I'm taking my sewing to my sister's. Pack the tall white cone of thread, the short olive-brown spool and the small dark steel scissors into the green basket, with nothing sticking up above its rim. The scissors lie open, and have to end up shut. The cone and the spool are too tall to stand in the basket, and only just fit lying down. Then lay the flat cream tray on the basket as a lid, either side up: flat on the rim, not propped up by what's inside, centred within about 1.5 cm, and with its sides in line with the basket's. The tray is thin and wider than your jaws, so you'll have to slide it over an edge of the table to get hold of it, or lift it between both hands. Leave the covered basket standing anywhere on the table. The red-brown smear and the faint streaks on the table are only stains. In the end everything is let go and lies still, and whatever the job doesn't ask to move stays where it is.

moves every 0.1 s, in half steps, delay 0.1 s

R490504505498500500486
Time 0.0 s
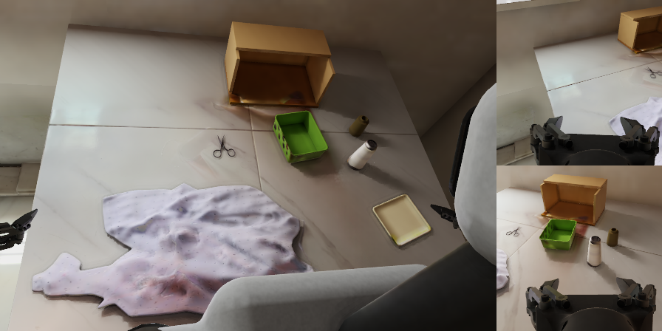C556 R649663348460560569587501549090e663626205 L428660321523558578596502471089e446628183

R477506510496502498487
R444512521492502497491e524462518
R421518529488502495500e539454534
R395532531483502492500
R376530541483502492500
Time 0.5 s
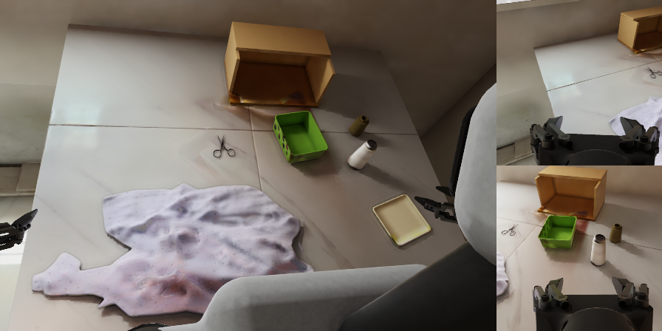C556 R639666354465565567590502544077e669620212 L428660321523558578596502471089e446628183

R362534540479498492500e591380651
R360542538477498490500e587406696
R358546538477498490500
R350542537477496492500
R348536543478496494500
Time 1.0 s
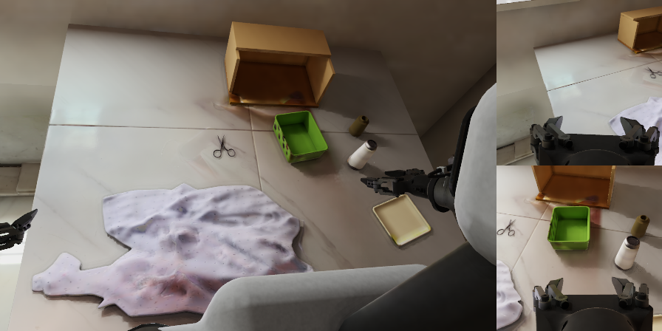C556 R611674366476579557593502536077e685605252 L428660321523558578596502471089e446628183

R347534545480498494500
R343532544480498496500
R339528546482498498500
R345528549482500496500e378524700
R349530547480500494500e366486675
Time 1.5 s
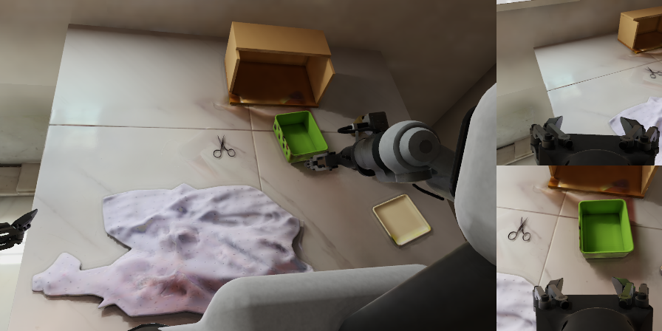C556 R579684377484589542595503531077e674624310 L428660321523558578596502471089e446628183

R363524554483502490500
R365522554483502492500
R363530546481504492500e348462603
R365532546481506492500e342446586
R381542550487504491500
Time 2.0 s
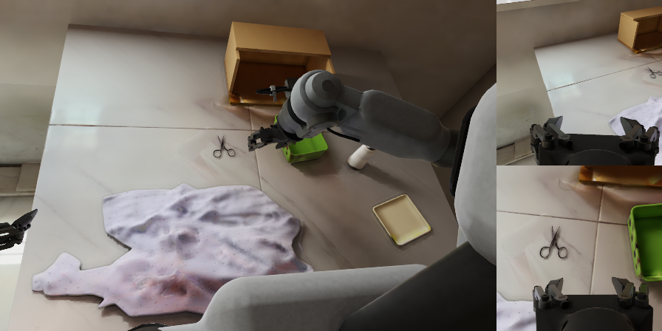C556 R546693389491596525597503525077e640621343 L428660321523558578596502471089e446628183

R390558544487504493500
R424580521488502495500e395506525
R455588508494500497500e435510510
R490566503
R498544500
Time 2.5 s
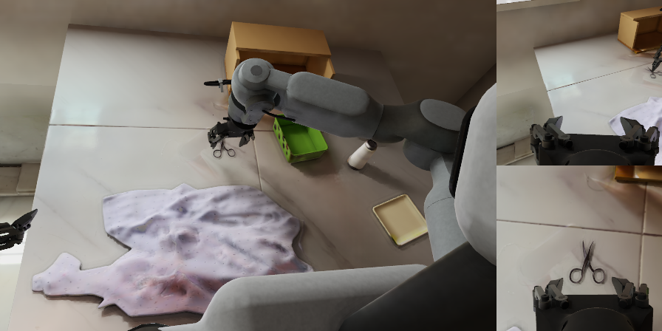C556 R527708397495598517597501523077e614619352 L428660321523558578596502471089e446628183

R500520500
R500508500
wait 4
R500504500
R502508502
R502512502
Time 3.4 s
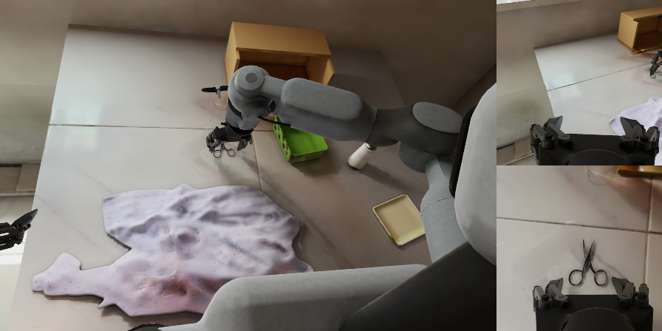C556 R527713397496598517597500523077e613621352 L428660321523558578596502471089e446628183

R502512502
R500510502
R500510502
R500508502
R502508500
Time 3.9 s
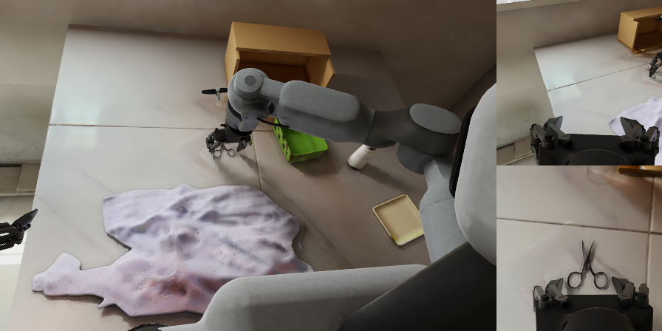C556 R527715398496598517597500523077e613622352 L428660321523558578596502471089e446628183

R500510500
R500512500
R502512498
R500500500
hold
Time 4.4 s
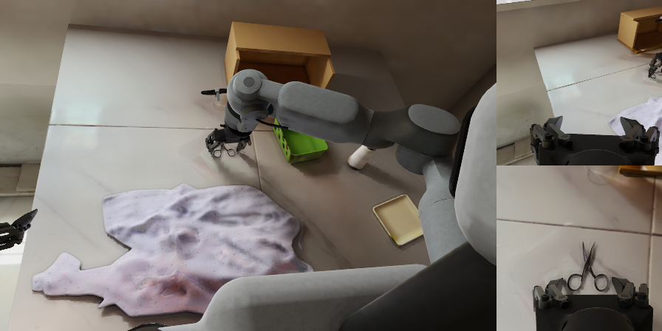C556 R527716398495598518597500523077e612623352 L428660321523558578596502471089e446628183

R500500500
hold
hold
hold
hold
R504498496502500500464
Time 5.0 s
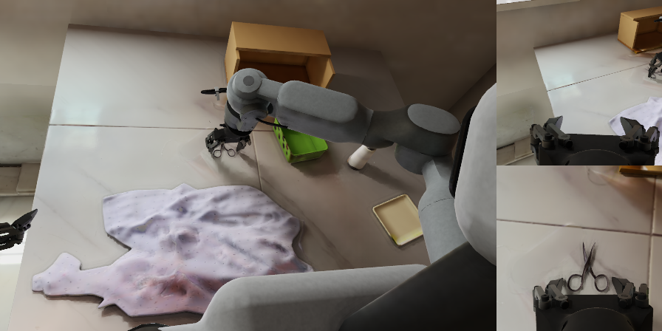C556 R527716398496598517597500523077e612623352 L428660321523558578596502471089e446628183

R507496495502500500464
R505498492500500500474
R505502494498500500491
R502502496500500500492
R502502498500500500492
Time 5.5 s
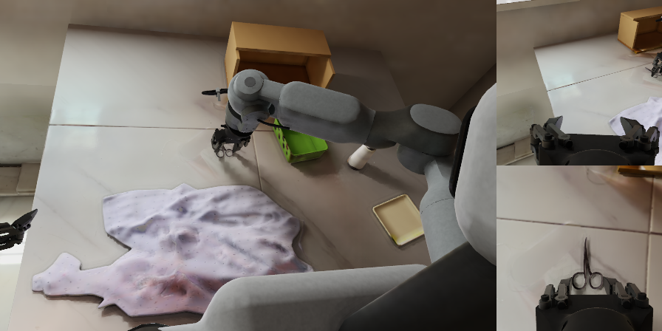C556 R528715398496598518597500523050e613622352 L428660321523558578596502471089e446628183

R502504498
R504504498
R504490498
R502476498
R502438502
R501406506e510440503
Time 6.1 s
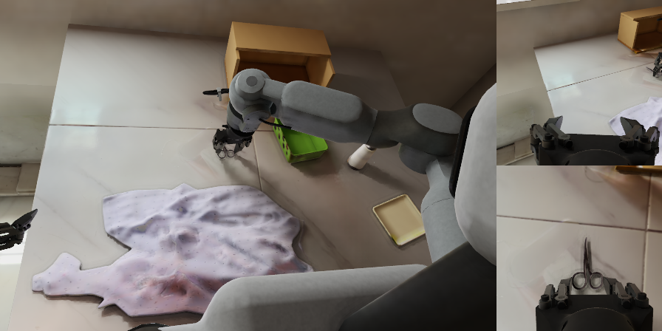C556 R529713396496599517597500523050e615621351 L428660321523558578596502471089e446628183

R525402514504492500490e530430499
R553416519506486497490
R596454525507482493490
R622480527507478491490
R642498527507476491490e550308454
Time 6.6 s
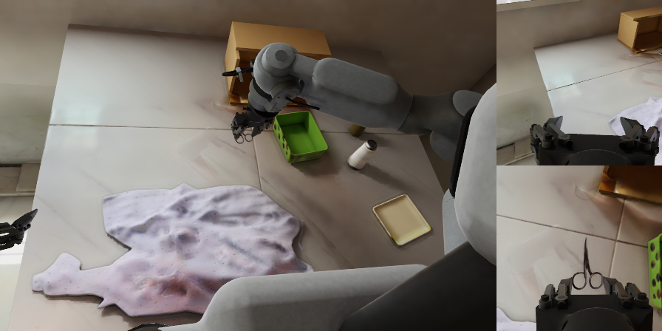C556 R541696398497598519593496536049e623606349 L428660321523558578596502471089e446628183

R654494532509474487490e499256438
R675486542512472483490e482284430
R687484543512470479490e500352432
R664486535510476483490
R623494521507480489490
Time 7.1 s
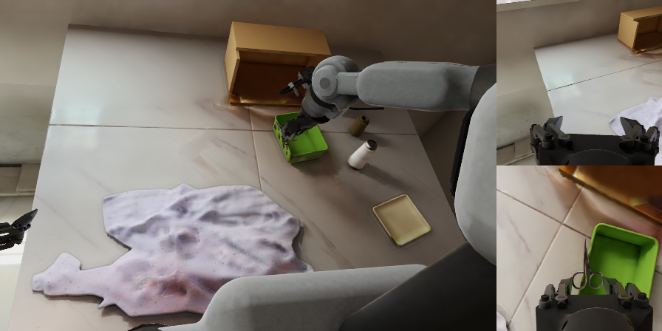C556 R575698405500597524581486557049e628569338 L428660321523558578596502471089e446628183

R575498511505488494490e518476478
R546500504500494498490e493472485
R520494506
R505494507
R495494506
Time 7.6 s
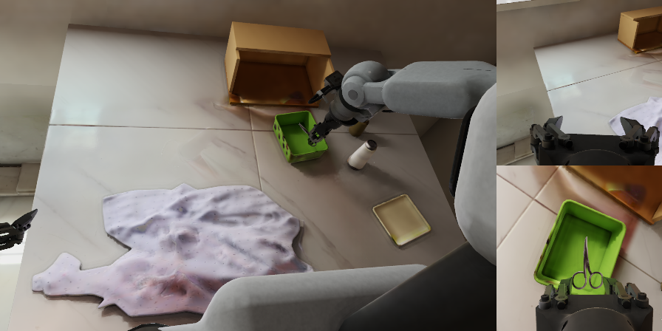C556 R590698406502597525575482563049e632564333 L428660321523558578596502471089e446628183

R496494504
R498496504
R498496504
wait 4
R497508506500504500490
R497516514500508500490
R497538512500508500490e450502522
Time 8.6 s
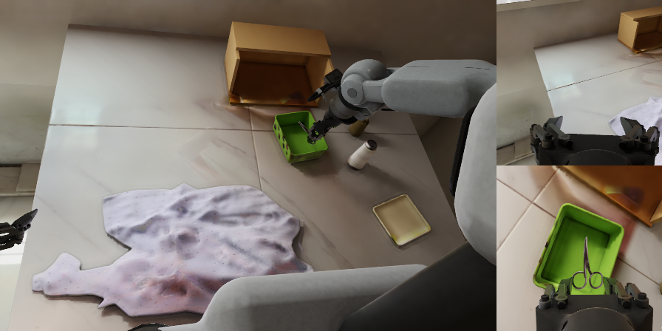C556 R590698408503597526576481562049e631564334 L428660321523558578596502471089e446628183

R497556508e439506527
R506562499
R504558496
R502544496e466514517
R504532496e465504511
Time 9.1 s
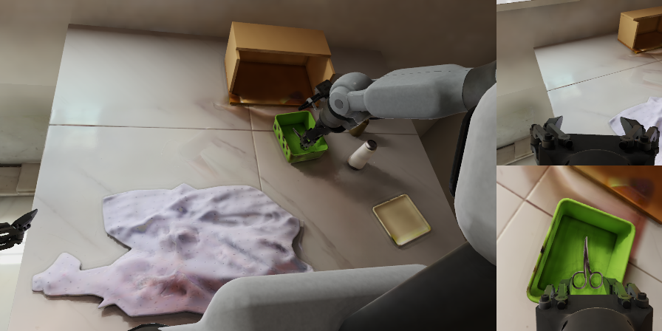C556 R588710410502597526578482560049e622568339 L428660321523558578596502471089e446628183

R504516498
R504506498
R502502498
hold
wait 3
R500500498500502500514
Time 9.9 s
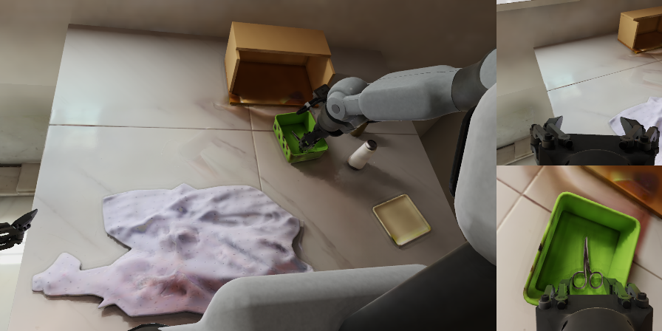C556 R589713410503597526578481560049e618568340 L428660321523558578596502471089e446628183

R500500498500502500506
R500488496
R499476494e487474487
R497448488e490454473
R497428484
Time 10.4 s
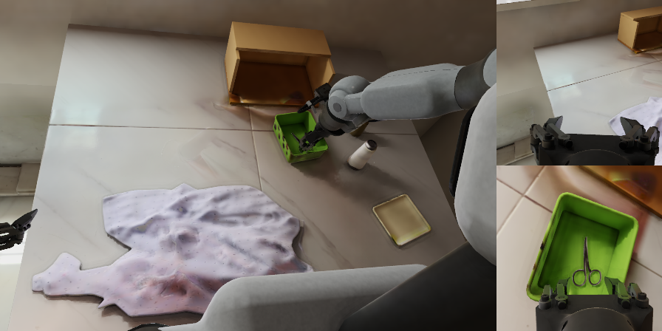C556 R589710408503597525578482559055e617565338 L428660321523558578596502471089e446628183

R481436488504506502500
R467454491504514504500
R436478492505526508500
R414490498507536513500
R416506497505530510500
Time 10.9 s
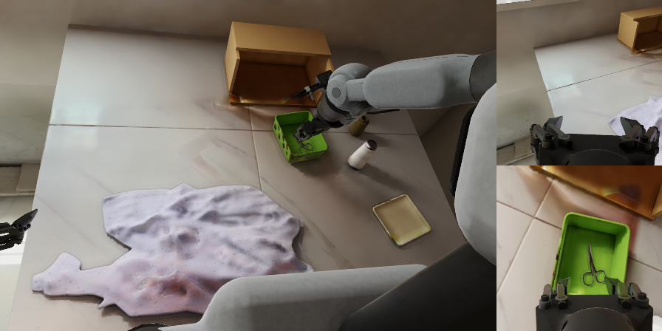C556 R581698406503596528588484545055e615558334 L428660321523558578596502471089e446628183

R432512500505524508500e510538527
R461528507504514504500e535558533
R479546506497506506500
R497546508
R499536510e532552523
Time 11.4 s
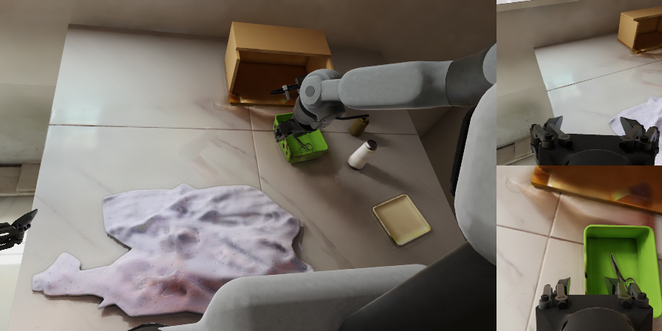C556 R570704407503595530594487531055e615566340 L428660321523558578596502471089e446628183

R497518506e535538515
R498510498
hold
hold
hold
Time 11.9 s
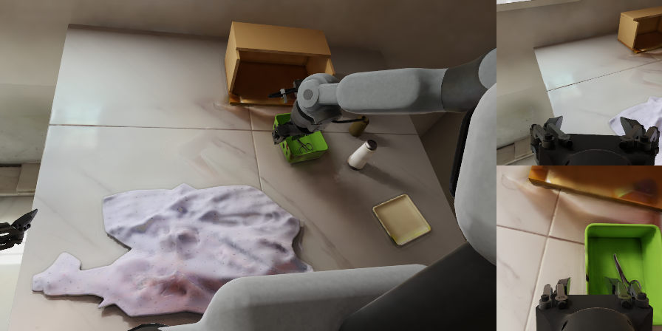C556 R570708408503595530594488531055e619572342 L428660321523558578596502471089e446628183

hold
R500498502500500500460
R498498502500500500460
R498498500500500500460e524518502
R498500500500500500475e528522504
R498502498500502502489
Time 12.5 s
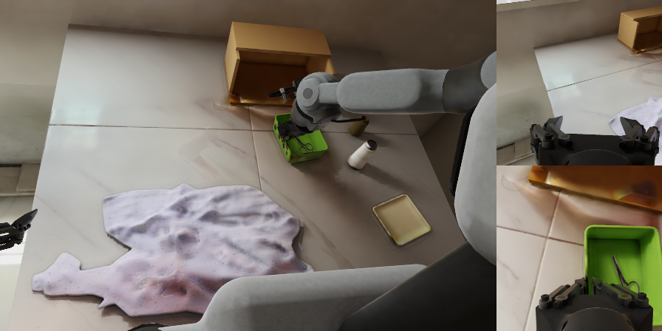C556 R570707409503595530594487532007e620573342 L428660321523558578596502471089e446628183

R500502498
R501504492500494502500
R501504488500486500500e528512496
R506502480498474500498e539506491
R506502474498462502498
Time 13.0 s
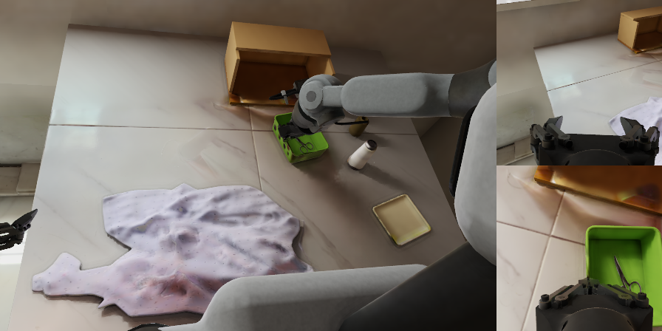C556 R569707408500595531591487539003e625575342 L428660321523558578596502471089e446628183

R515502471498456500498
R519502470498454500498
R521502470498452500498e522472476
R523502472500452500498e510464477
R528502476500452498498
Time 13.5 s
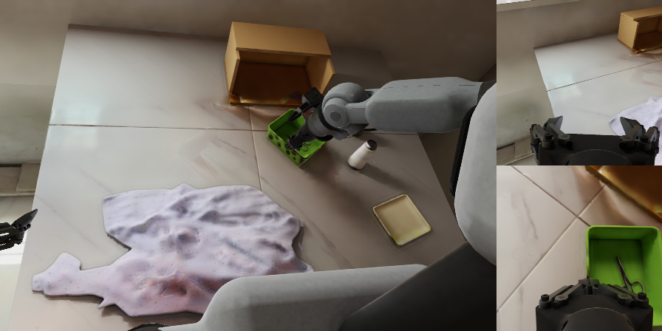C556 R571707402487595528566488574003e633572337 L428660321523558578596502471089e446628183

R526502478500452498498
R526502482498454500498
R526502482498454500498e505484488
R529502489500452500498e503488490
R529502493500452498498
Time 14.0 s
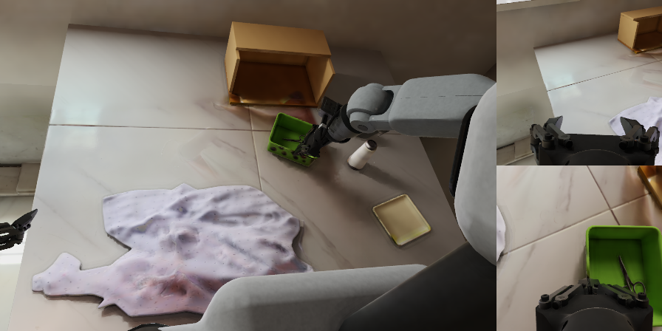C556 R576707396476595519526488596003e636568333 L428660321523558578596502471089e446628183

R528502496500454498498
R526502498500452498498
R524502502500456500498
R522504506502458500498e512518505
R516504505502472500498e512518505
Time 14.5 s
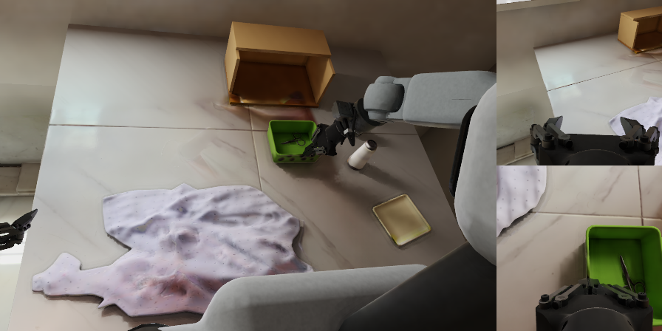C556 R582707395471595507482488598003e636567333 L428660321523558578596502471089e446628183

R508504503500484500498
R502502502500492500498
hold
R496502500
R496502500
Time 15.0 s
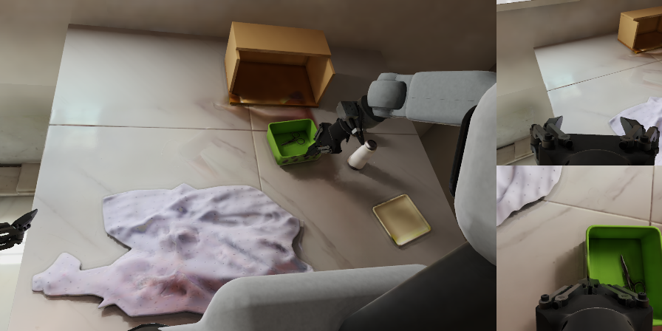C556 R584707395470595504472487595003e637569334 L428660321523558578596502471089e446628183

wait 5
R500502500500500500540
R500500500500500500540
R504486500500500500540
R508474501500500500530
R520446502502502502518
R530424501501504506508
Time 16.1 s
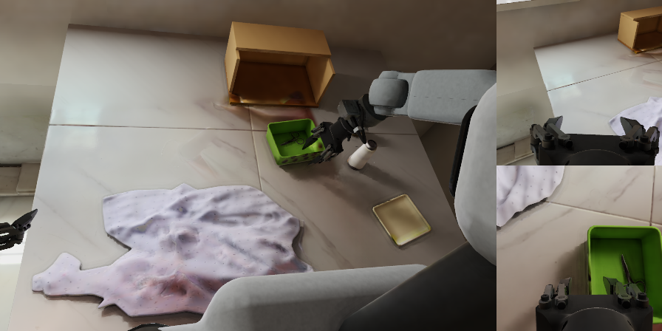C556 R585704394470595503471488595054e640568331 L428660321523558578596502471089e446628183

R556424505500514522500
R578434505499524536500
R606452501498534546500e649562403
R612456504499538552500e650588391
R618468504497540556500
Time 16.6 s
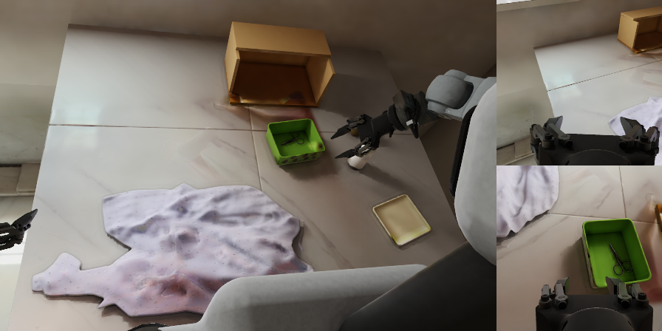C556 R601689393448585508490485598059e661572315 L428660321523558578596502471089e446628183

R618474504497542558500
R620488505497542556500
R620498503497540554500
R606508501498534546500e536592451
R594514500496530540500e520570474
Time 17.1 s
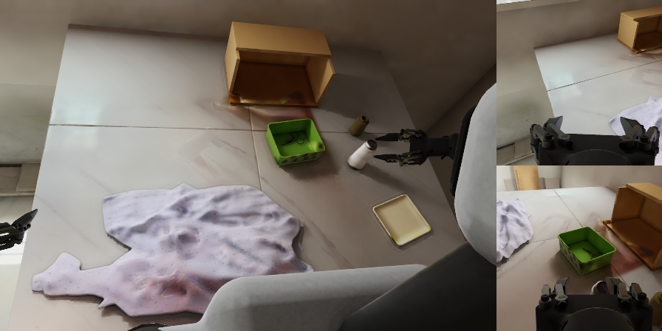C556 R628683394419552527528493596059e682595295 L428660321523558578596502471089e446628183

R564514498498520526500
R545516496497512514500
R518504500499506508500
R508504501
R502498504
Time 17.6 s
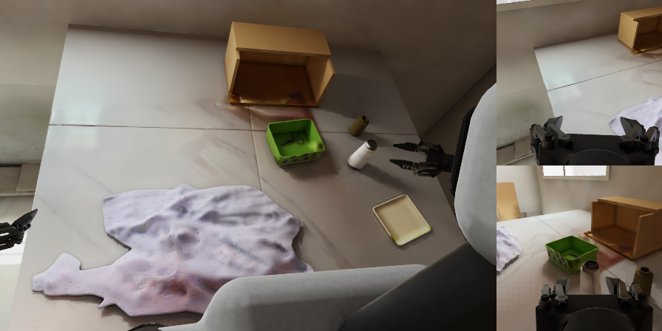C556 R640685393415537537540501592059e684604293 L428660321523558578596502471089e446628183

R502496504
R502496504
R502496504
hold
hold
hold
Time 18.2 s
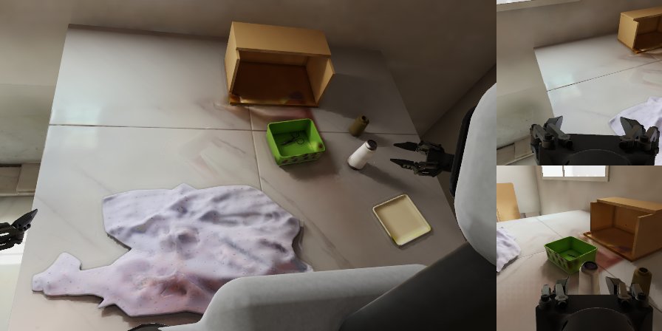C556 R640685394415537538541500591059e684604294 L428660321523558578596502471089e446628183

hold
R492510505502500502507
R485518509501500506507
R467544515503498512505
R454560522506498519500
R446570515502496518500e466568571
R447564511502496518500e472578548
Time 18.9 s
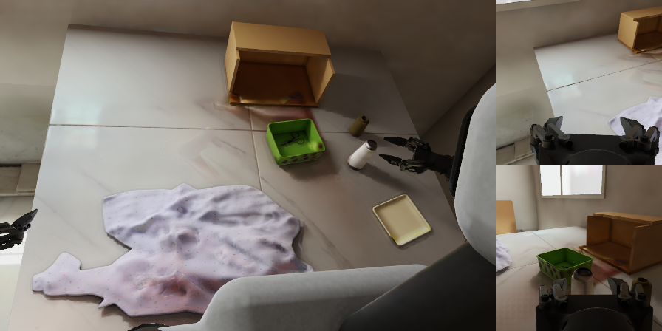C556 R633689400412523541541498591065e679608306 L428660321523558578596502471089e446628183

R459540510505500516500
R466534503501498512500
R482518500499498506500
R494510499
hold
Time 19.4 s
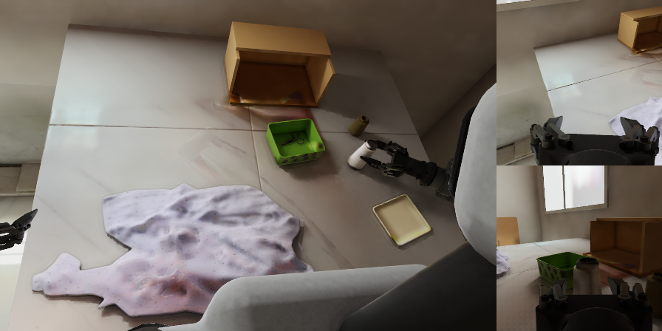C556 R625696402409512540540501591065e674620313 L428660321523558578596502471089e446628183

hold
hold
R500502498500500500462
R500500498500500500462
R500500500500500500473
R500500500500500500490e510512481
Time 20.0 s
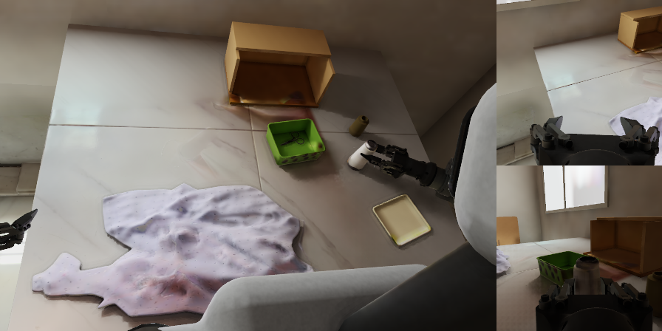C556 R625696402409512540540500592038e675621312 L428660321523558578596502471089e446628183

R498498500500500500490e512514477
R504496500500502502490
R502488498498498496490
R498478498499496490490
R496448504500492476490
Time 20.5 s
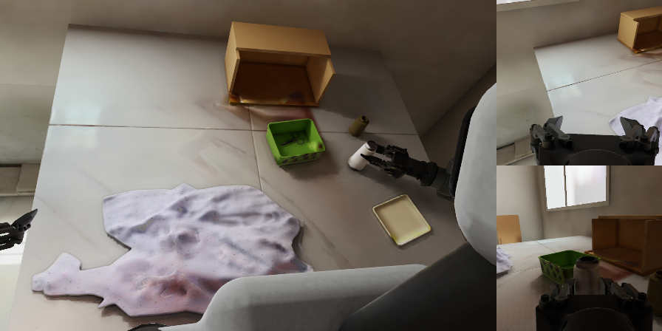C556 R625695401409515539539501592038e676620309 L428660321523558578596502471089e446628183

R492428503497486466490e536446437
R475424516500482458490e529456442
R458440520502480450490
R436466518503476446490
R426482520503474444490
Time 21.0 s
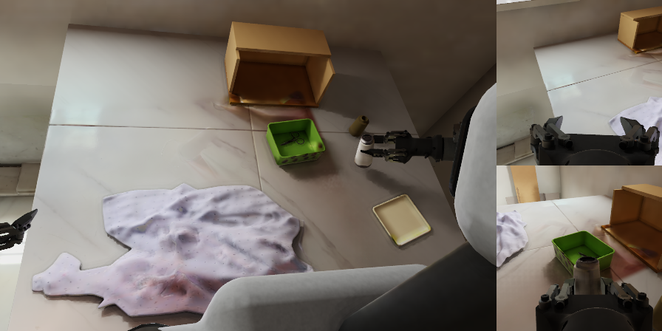C556 R619689399417551522524497597038e681608302 L428660321523558578596502471089e446628183

R422496517501472442490
R418498517499472440490
R418500519499472440490
R414500520501470440490
R416506519499470440490
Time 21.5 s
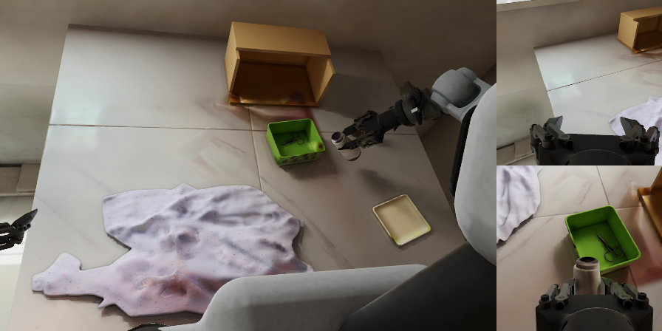C556 R602692400451587502500498600038e669596317 L428660321523558578596502471089e446628183

R412506518497468440490
R412508520499468440490
R408510522499468442490
R416512519498472450490
R422514517500476456490
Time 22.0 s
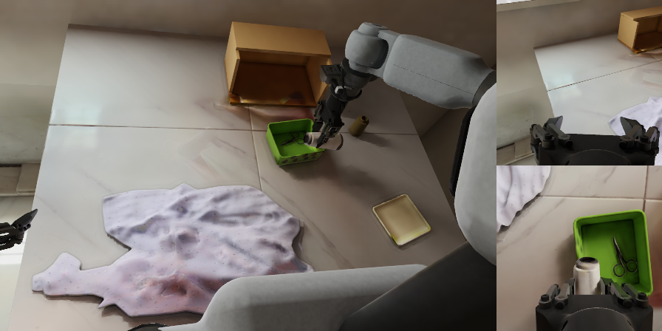C556 R586695400502599488479512597038e636582340 L428660321523558578596502471089e446628183

R440512515502482472490
R451512514503486484490e414500516
R473508512503492492490e453500508
R479504514506494499490
R481504510506496503490
